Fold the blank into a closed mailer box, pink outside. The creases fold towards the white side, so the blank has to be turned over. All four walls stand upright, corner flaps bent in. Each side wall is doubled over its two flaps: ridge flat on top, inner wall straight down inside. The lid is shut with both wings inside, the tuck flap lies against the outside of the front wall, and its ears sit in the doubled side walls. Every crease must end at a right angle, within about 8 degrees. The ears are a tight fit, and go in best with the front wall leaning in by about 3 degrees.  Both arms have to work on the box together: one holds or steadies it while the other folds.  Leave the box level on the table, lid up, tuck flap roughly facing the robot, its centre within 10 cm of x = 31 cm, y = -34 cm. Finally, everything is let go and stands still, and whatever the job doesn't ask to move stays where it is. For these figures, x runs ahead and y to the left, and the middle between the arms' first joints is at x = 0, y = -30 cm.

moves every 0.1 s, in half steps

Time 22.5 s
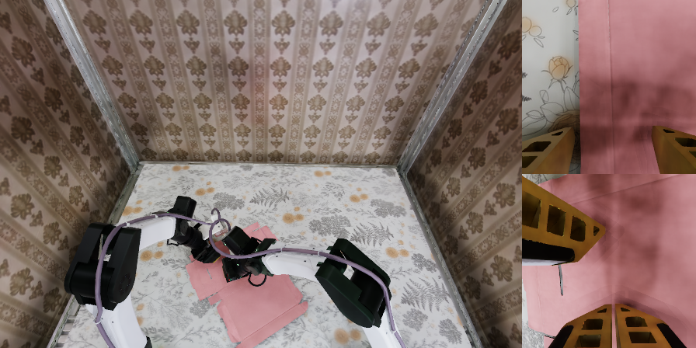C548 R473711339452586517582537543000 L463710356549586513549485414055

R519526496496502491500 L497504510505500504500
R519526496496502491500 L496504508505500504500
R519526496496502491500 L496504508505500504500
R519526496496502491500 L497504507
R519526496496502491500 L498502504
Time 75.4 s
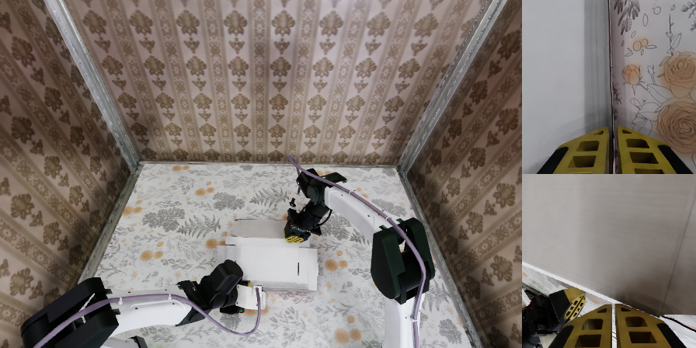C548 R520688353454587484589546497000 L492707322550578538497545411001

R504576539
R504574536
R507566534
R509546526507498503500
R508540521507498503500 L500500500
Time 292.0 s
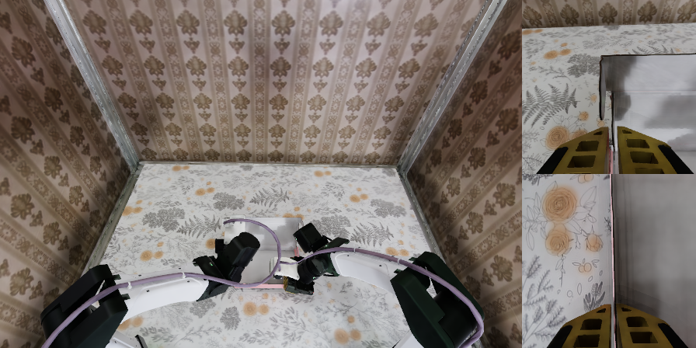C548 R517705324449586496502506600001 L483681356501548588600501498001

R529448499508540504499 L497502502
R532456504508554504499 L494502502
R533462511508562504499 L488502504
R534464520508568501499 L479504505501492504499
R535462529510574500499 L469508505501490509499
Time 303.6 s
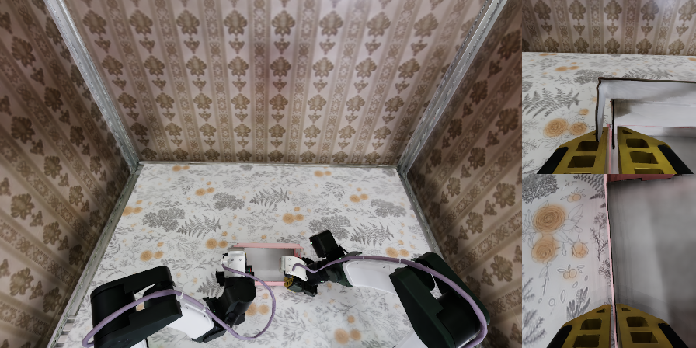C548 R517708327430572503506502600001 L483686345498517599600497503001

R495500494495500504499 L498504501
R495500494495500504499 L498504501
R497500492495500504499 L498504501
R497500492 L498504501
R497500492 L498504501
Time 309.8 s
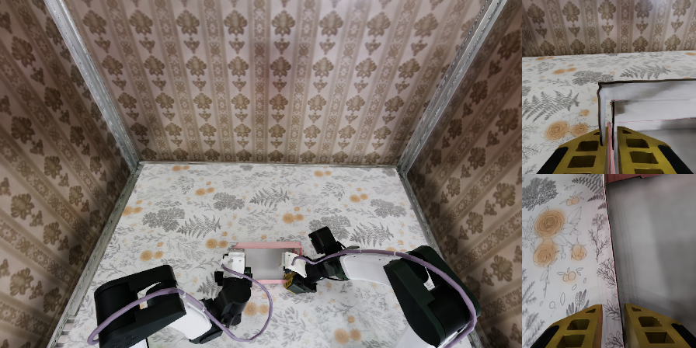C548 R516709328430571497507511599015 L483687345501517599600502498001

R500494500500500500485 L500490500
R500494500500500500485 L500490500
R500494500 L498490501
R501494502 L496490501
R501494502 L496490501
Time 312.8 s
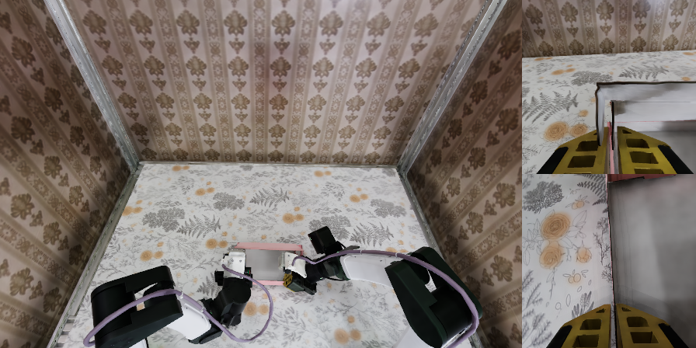C548 R516707327429570496506511599001 L483687344502517599600502497001

R502502503
L501494504493500500499
L500490510484500499499
L503486518473500500499
R502504503 L504486526464500499499
R506506501 L508490531456502497499
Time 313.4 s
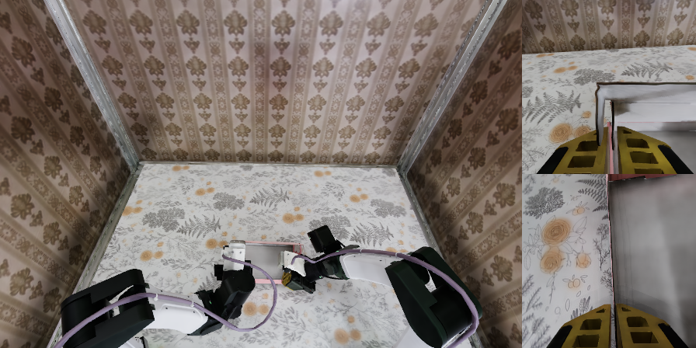C548 R515706328428569496505511599001 L483683347500526597600504499001

R508510497 L505496531449502497499
R509510496 L504500529445502495499
R508510494 L500502524446502497499
R506508491 L498506514456502497499
R505508489 L496508508460502496499
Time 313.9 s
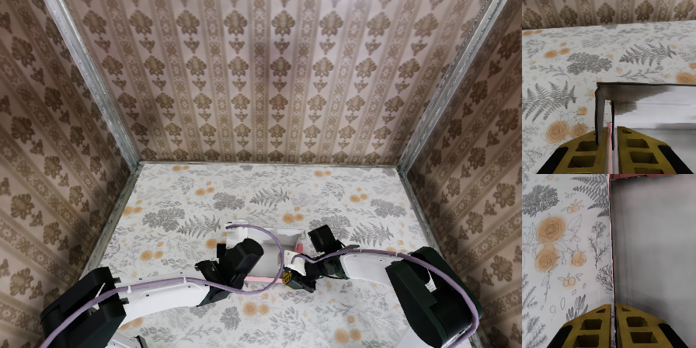C548 R516707329429570498507510599001 L484681354501549587600503498001

R503506490 L494508505463502497499
R503506490 L493506507463500497499
R503504493 L494508505468498496499
R503504493 L495508506469498495499
R503504493 L496510508469496495499
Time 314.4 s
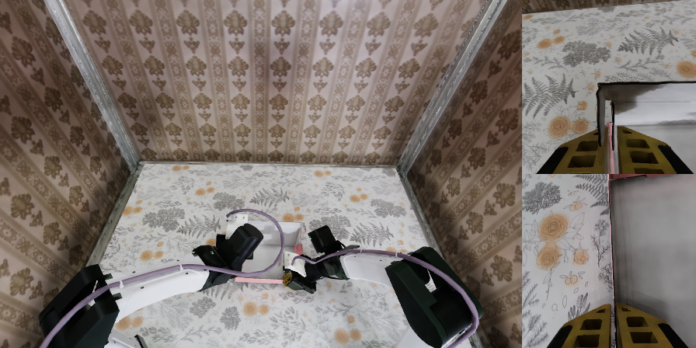C548 R516707328429570497505509599001 L484680355502561579600504495001

R501504494 L497510510472494495499
R500502497 L496510505476494495499
L494510502484494494499
L494510499486494495499
L494510499488494494499
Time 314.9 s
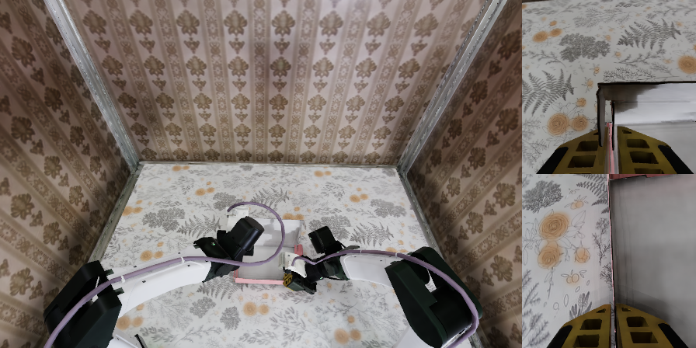C548 R516707328429570497505510599001 L484680356502566575600504495001

L494510499488494494499
L494508499489494495499
L496508501489494495499
L494508499492494496499
L496506498495496496499
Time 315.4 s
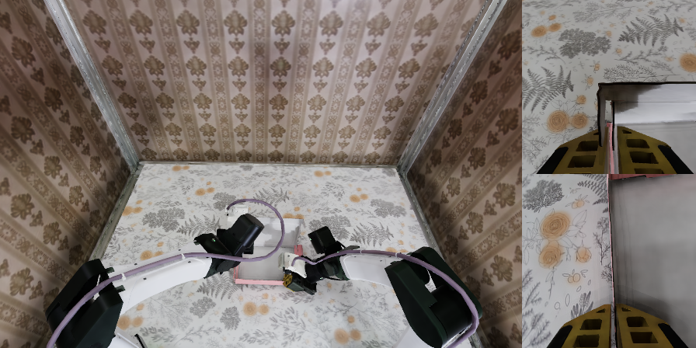C548 R516707327429571496505510599001 L484680357501568573600502496001

L498506497
L498504497
L499504498
hold
hold
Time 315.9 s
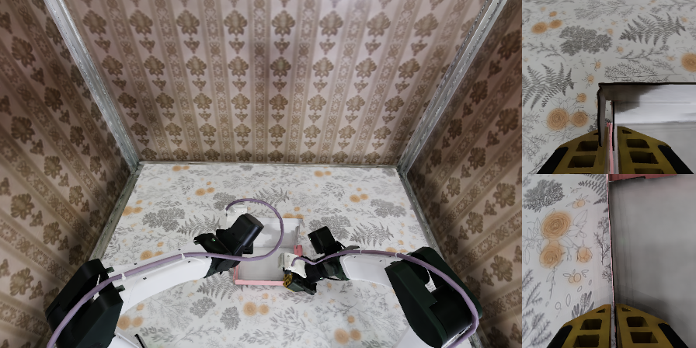C548 R516708327429571496505511599001 L484681357501569572600502497001

L503504500
R500498503 L506504501
R500498503 L506504501
R500498503 L506504501
R500498503 L506504501
R500498503 L507502500
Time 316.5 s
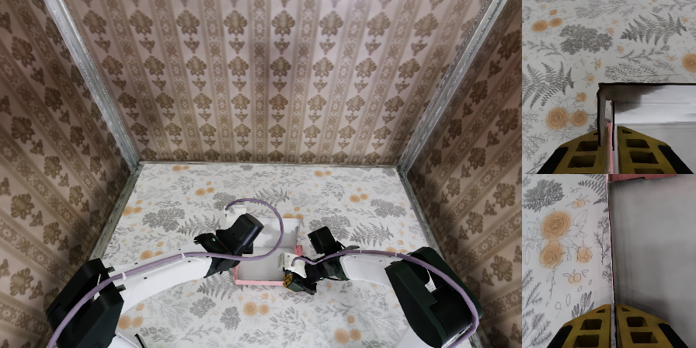C548 R516708327429571496505511599001 L484681357501569572600501498001

R498498504 L507502500
R498498504 L506502501
R498496504 L504502499
R498496504 L504500499
R500498503 L504500499
R500498503 L504500499
R500498503 L504500499
R500498503 L504500499
R500498503 L504500499
R500498503 L504500499
hold
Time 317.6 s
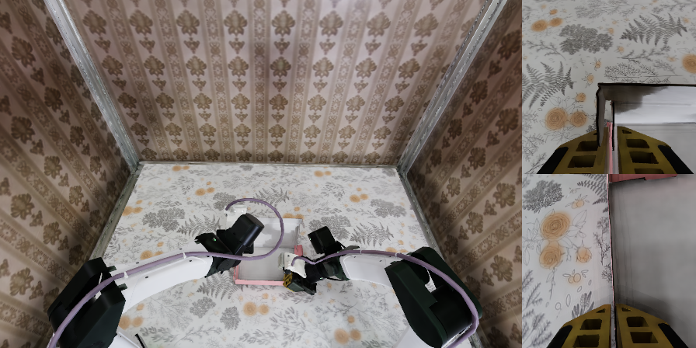C548 R516708327429571496506511599001 L484681357501569572600501499001

R500498503501500502517
R500498503501500502517
R498498501504496502513
R493496500508490501500
R493496500508490501500
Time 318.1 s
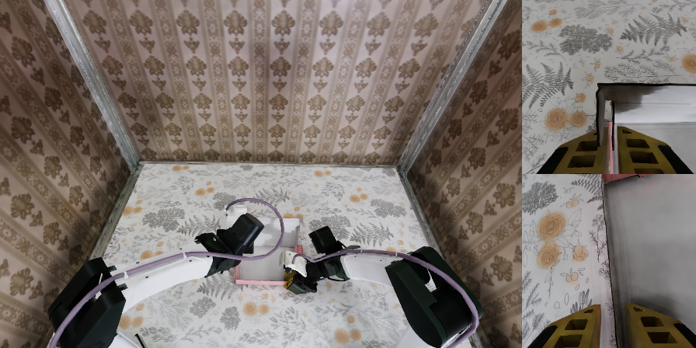C548 R517708328430571497510515598017 L484681357501569572600501498001

R493496500508490501500
R493496500508490501500
R493496500508490501500
R493496500508492501500
R493496500507492503500
R494496502507494503500
R494496502507494503500
R495496504504496502500
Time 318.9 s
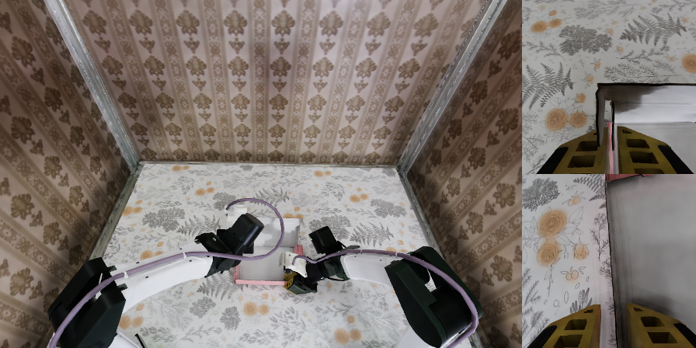C548 R517708327430571497508512599017 L484681357501569572600501498001

R495496504
R495494504
R495494504
R497494502
R497494502
R497494502
R497494502
R497494502
R497496502
R497496502
R497496502
R498496501
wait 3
R500492500
R502486499
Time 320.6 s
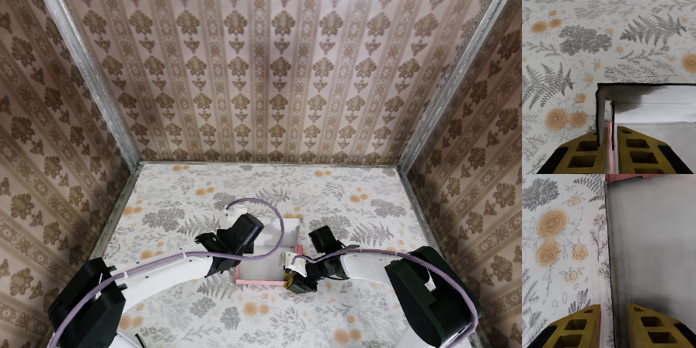C548 R517708328430571497507512599017 L484681357501569572600501498001

R503482500
R504476502
R504472502502502503500
R502466503504506502500
R504462505506520501500
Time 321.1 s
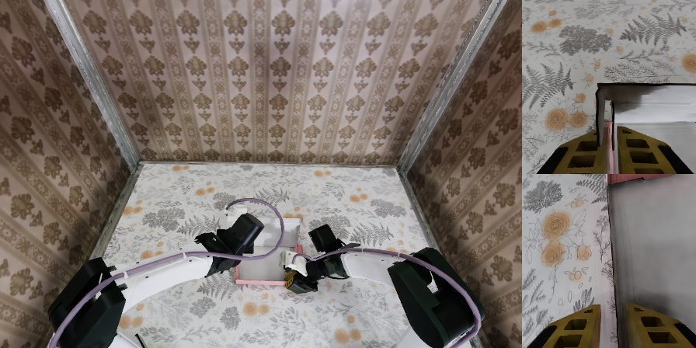C548 R517706328430572496508513599017 L484681357501569572600501498001

R506464505503536498500
R512472503500548493500
R513482501499554491500
R513484511500558493500
R514482517501562492500
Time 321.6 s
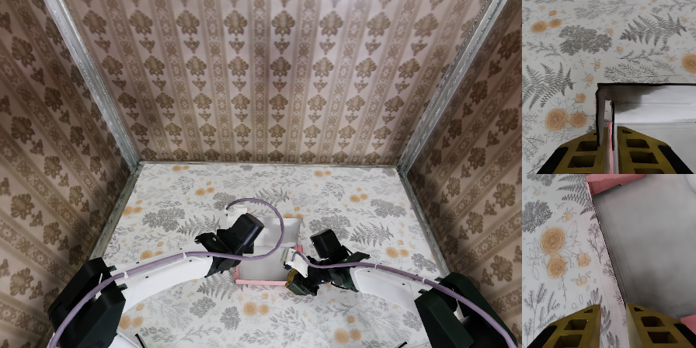C548 R518701326435576511532514594017 L484681357501569572600501498001

R515482521503564493500
R516482523505564494500
R519486526505566494528
R520486528505566494528
R522486531505568494515
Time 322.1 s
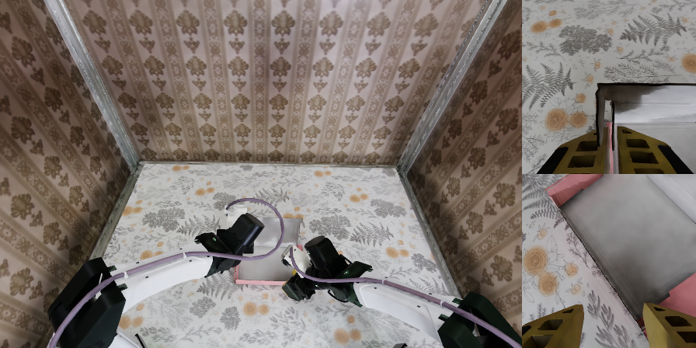C548 R519698327447580528561513578045 L484681357501569572600501498001

R525488531505568494500
R528488532505568494500
R529488531507568493500
R528484532507568493500
R526480536508568494500
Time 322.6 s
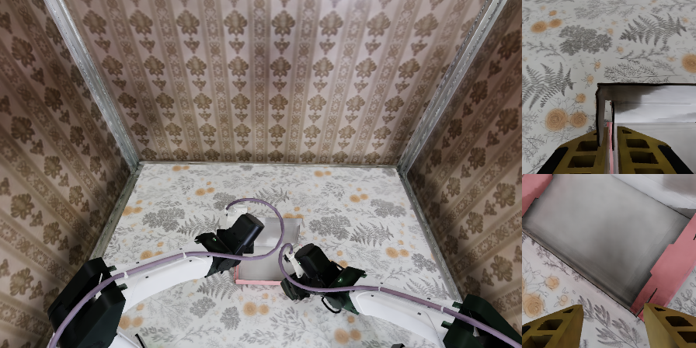C548 R522699329465584541584509554045 L484681357501569572600501498001

R525480541508568494500
R528490539506568491500
R532498534505568489500
R534498530506566488500
R530496525509552491500
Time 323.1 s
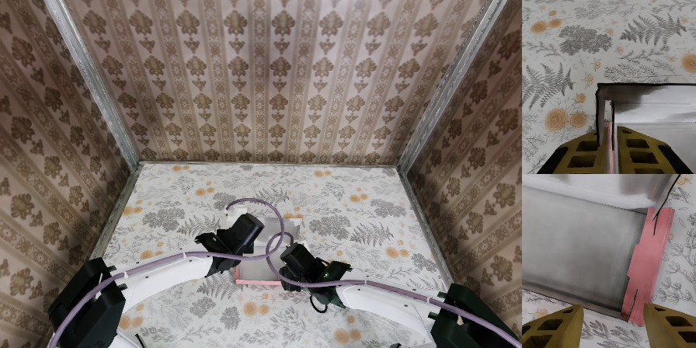C548 R524698333484586549597505523045 L484681357501569572600501498001

R530494525509550491500
R531496527507552490500
R525494524507544490500
R521494519507532493500
R523494511508520494500
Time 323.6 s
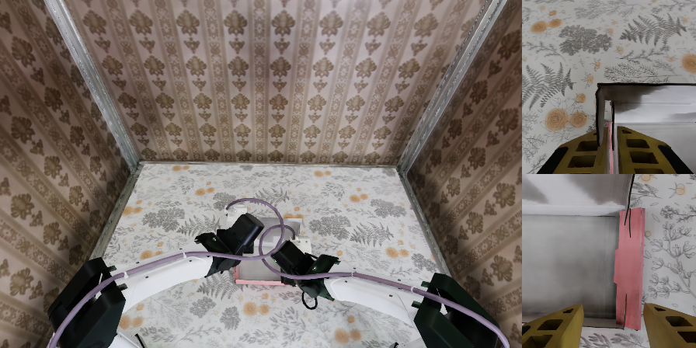C548 R526699336497586550600502502045 L484681357501569572600501498001

R520494510508514494500
R515494511508510494500
R515494511508510494500
R511494512509508496500
R509496509508504497500
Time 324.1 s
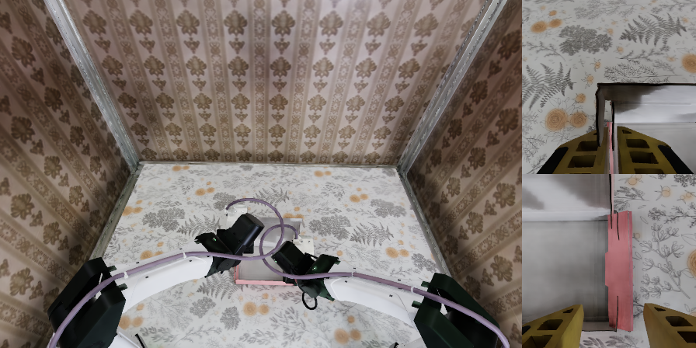C548 R528698337502585552600500497045 L484681357501569572600501498001

R504496505
hold
hold
hold
hold
hold
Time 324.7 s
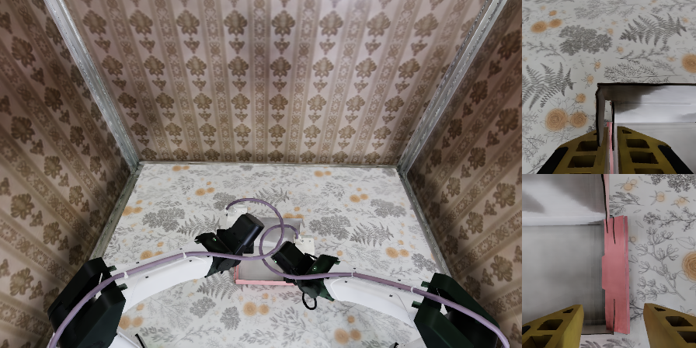C548 R529698337503584554600498497045 L484681357501569572600501498001

R503512508503500500481
R508520514504500502481
R513528518506502501490
R518534514
R517526513
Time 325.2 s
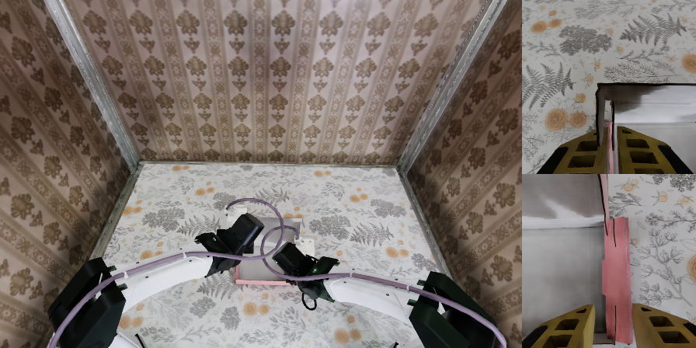C548 R529700338502583555600500496027 L484681357501569572600501498001

R512522513
R509522513
R510524510
R511528509
R511528509
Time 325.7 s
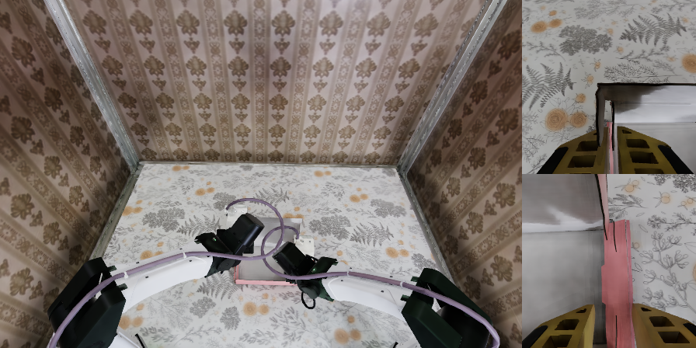C548 R529702340502583556600501495027 L484681357501569572600501498001

R511526509
R512522506
R511518505
R511514502
R513516501
